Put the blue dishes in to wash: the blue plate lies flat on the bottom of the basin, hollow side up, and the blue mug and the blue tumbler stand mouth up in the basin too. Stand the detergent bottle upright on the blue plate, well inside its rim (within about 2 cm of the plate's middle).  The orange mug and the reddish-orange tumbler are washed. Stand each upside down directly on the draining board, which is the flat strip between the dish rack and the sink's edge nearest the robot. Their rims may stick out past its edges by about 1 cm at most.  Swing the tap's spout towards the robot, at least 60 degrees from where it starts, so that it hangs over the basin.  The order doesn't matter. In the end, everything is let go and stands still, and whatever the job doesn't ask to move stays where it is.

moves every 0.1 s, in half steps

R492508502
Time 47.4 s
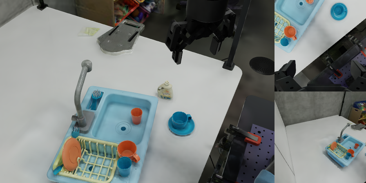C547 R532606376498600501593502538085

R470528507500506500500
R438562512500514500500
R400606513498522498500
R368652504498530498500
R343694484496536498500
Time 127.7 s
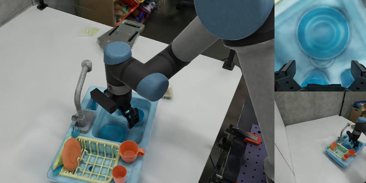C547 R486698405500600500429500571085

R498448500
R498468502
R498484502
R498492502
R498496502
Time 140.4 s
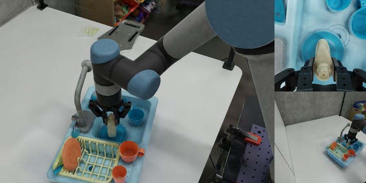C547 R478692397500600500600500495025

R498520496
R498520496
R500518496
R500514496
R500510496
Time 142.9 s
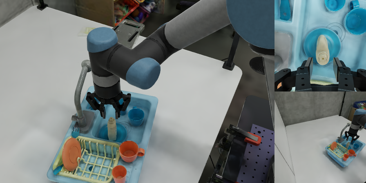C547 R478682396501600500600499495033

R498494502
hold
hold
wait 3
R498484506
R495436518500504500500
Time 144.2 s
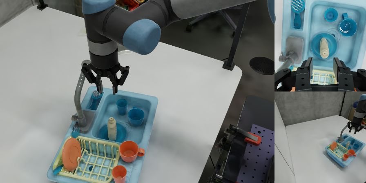C547 R477657402500600500600500491033

R510408510
R506450504
R504474502
R502488500
R502494500
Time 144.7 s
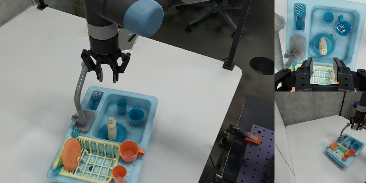C547 R478648403500600500599500489033

hold
hold
R474496513500504500500
R417490540500508500500
R362488562500514500500
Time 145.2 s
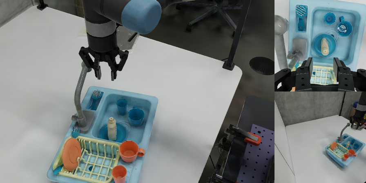C547 R475646405500600500599500487033

R346492564498514500500
R375498550498512498500
R415504530498508498500
R452508513
R476510505
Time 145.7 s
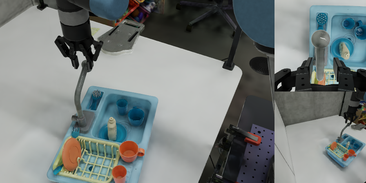C547 R459644412500600500598500481033

R488510498
R494510496
R498508496
R502506496
R504502498
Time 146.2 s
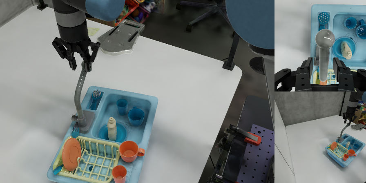C547 R457646412500600500598499481033

hold
hold
hold
R502496502
R500494502
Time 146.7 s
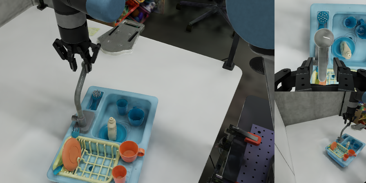C547 R457646412501600499598499482033

R500494502
R500494502
R500496502
hold
hold
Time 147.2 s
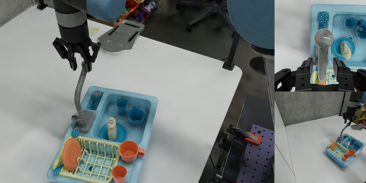C547 R458646412500600500598500482033

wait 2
R500512500
R502524500500502500500
R502528500
R502538500
R502546500
R502554498
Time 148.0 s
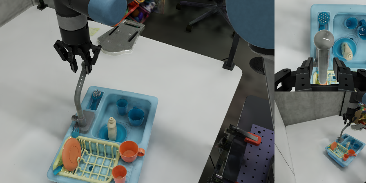C547 R458648412500600500598500481033

R502554498
R502552498
R502550498
R512540496500518498500
R522530493500534498500
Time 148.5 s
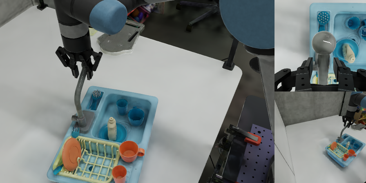C547 R458654412500600500598500479033

R530522489500548498500
R536516487500558498500
R538510485500564500500
R537506481500566500500
R535504479500566500500
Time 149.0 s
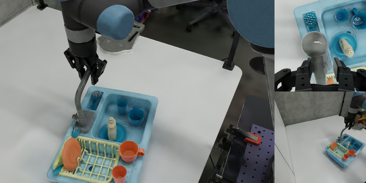C547 R463656410500600500588500452033

R535504477500568500500
R533502473500568500500
R531502471500568500500
R529502469500568500500
R527502467500566500500
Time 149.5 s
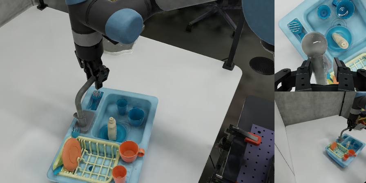C547 R467656407500600500566500425033

R525502465500566500500
R523502463498566500500
R519502459498566500500
R517502460498566500500
R513502458500566500500
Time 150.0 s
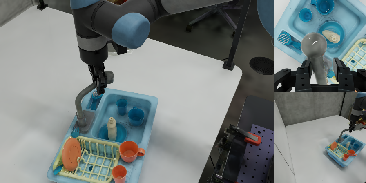C547 R471656402500600500536500407033

R511502456500566498500
R509502454500566498500
R507504454500566498500
R503504454500566500500
R501504454500566500500
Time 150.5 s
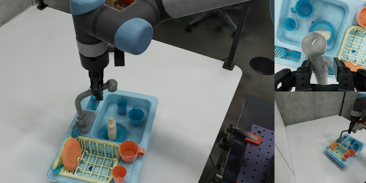C547 R472656396500600500502500400033

R499502464500552500500
R499502474500536500500
R500496488500512500500
R502490500500494500500
R502478502500488500500
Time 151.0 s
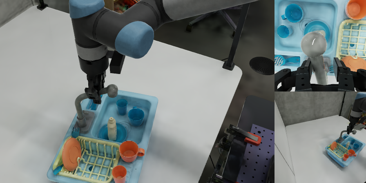C547 R472656393500600500486500401033

R502468502500488500500
R500460502500492500500
R500454500
R500452500
R500450500
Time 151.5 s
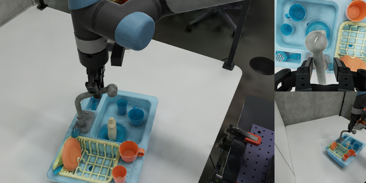C547 R472650393500600500490500400033

R500458500
R504460496500500498535
R510460492500500498535
R516460488500500500535
R518458483500500500535
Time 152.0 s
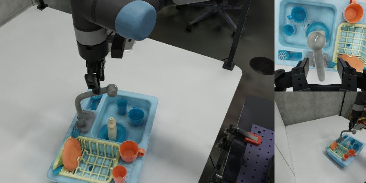C547 R473644393500600500490500400052

R520458483500500500523
R521458481500500500510
R523460479
R523462479
R521466481
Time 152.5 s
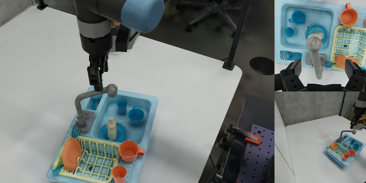C547 R476637390499600500490500400068

R517472481
R514480486
R510488490
R506496492
R504500494
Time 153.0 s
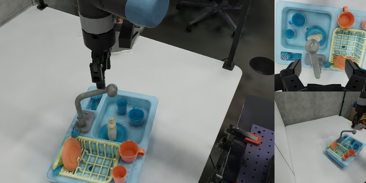C547 R477634389499600500490500400068

R502502494
R502502494
R500502496
hold
hold
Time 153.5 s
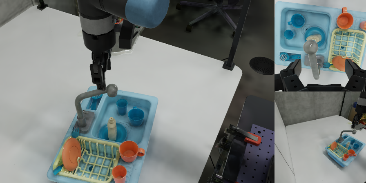C547 R478634388500600500490500400068

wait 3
R502506498498500498500
R512522490490500496500
R525544475478502493500
R543570457462504487500
R562594434446508484500
R580610412427512480500
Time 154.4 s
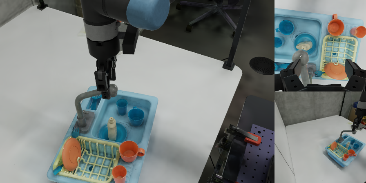C547 R482641383504599487489487401068

R593616389411518479500
R598608369397526477500
R598592355387538479500
R588568347377550479500
R570540348371564482500
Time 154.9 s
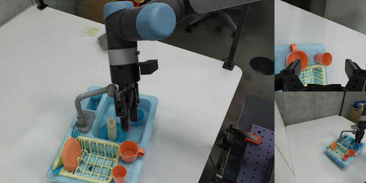C547 R496657364509578437472442424068

R548512361369578484500
R521486383369592484500
R494470418371604482500
R471464457377616477500
R456470499385624471500
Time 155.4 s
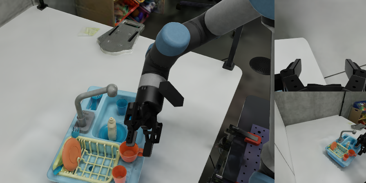C547 R500655346474522406445416496068

R447484538393628465500
R450506569403630457500
R459532593411626449500
R475558605418620442500
R495580604426612436500
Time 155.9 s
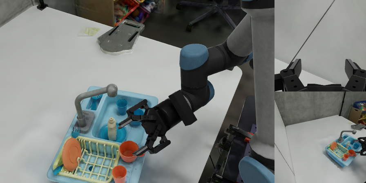C547 R492656355421492439452446569068

R513596596432600434500
R530606579438588432500
R542606561444576436500
R549600543450562439500
R549590527458548447500
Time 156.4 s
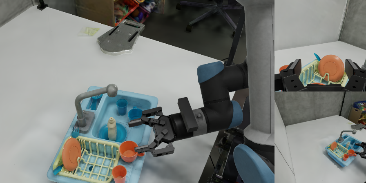C547 R496670367403510480479484596068

R544574515465536457500
R534554507475526469500
R524534503483516478500
R514520502490510488500
R508510502496504494500
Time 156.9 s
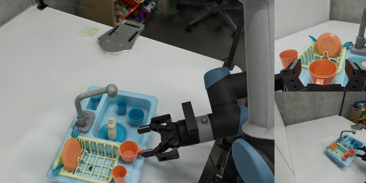C547 R501677368403523491490499599068

R504506502
R502504502
hold
hold
hold
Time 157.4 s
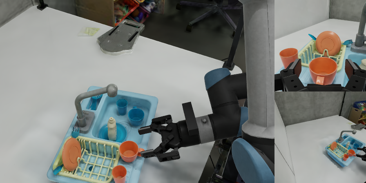C547 R501678368403524491491500600068

hold
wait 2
R492508498500500504500
R484516498498500508500
R482516497498500508500
R476522495498500512500
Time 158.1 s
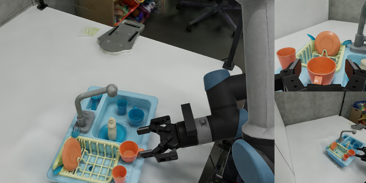C547 R500680369403522491491500600068

R474524493498500512500
R476522493498500512500
R474524493498498512500
R472526493498498514500
R476522493498498512500
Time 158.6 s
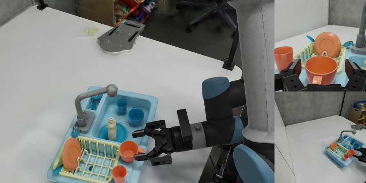C547 R496683368402516491491499600068

R474524493496498512500
R472526493496498514500
R476522493496500512500
R482522493498500508500
R490522492
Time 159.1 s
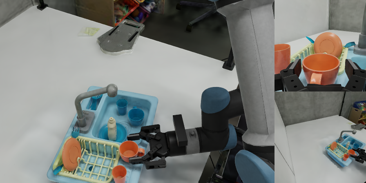C547 R492687368401509491491500600068

R496520494
R498520494
R500516496
R500512496
R500508496500500500460
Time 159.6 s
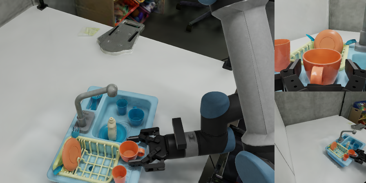C547 R492690368401509491491500600068

R500506496500500500460
R500502498500500500460
hold
R500500498498498500460
R500500498498498500460
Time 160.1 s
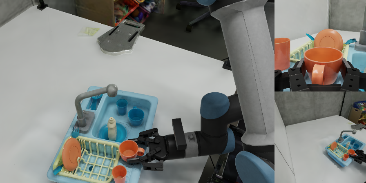C547 R492690368401509491491500600051

R500488498498500500460
R500476498500500500460
R500472498
R500464496
R500460494
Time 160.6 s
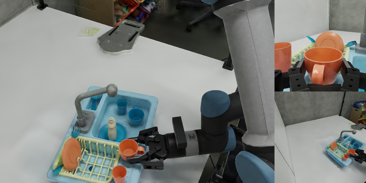C547 R492687367401509491491500600051

R500456490
R500452488
R500460490
R500462492
R500466496
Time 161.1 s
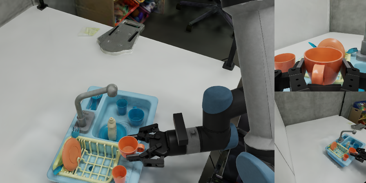C547 R492682366401509491490500600051

R500474498
R500482500
R500488500
R500492500
R500494500
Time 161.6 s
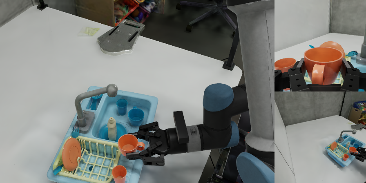C547 R492679366401509491490500600051

R500496500
hold
hold
hold
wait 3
R500500500544496505490
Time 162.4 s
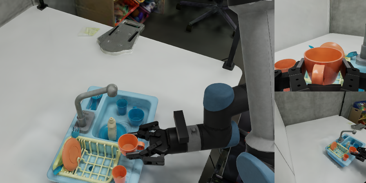C547 R492679366401509491491499600051

R500500500588492507490
R500500500630488512490
R500500500659486516490
R500500500675484517490
R500500500683484517490
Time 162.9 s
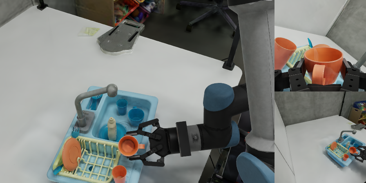C547 R492679366401509491487440579051

R500500500687484517490
R500502500691482519490
R500502500697482518490
R500500500701482518490
R500500500707482520490
